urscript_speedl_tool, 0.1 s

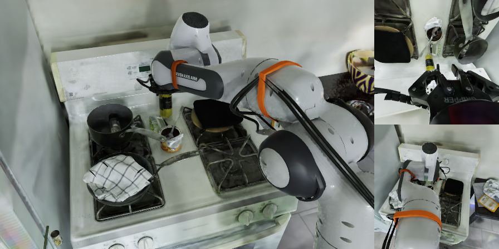R -72 644 870, -28 90 33, -93 -17 -33, 43. Camera 1039, 1 68 74, 100 -1 0

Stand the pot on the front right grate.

speedl(in_tool([-0.019, 0.216, 0.163, 0.23, 0.03, -0.15]), a=5)
rq_move(137)
